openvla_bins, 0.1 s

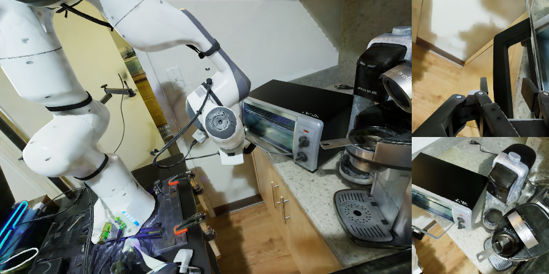R 116 28 763, 24 17 95, 64 -77 -2, 44. Camera 588, -28 -80 -54

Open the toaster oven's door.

129 138 133 133 132 121 129
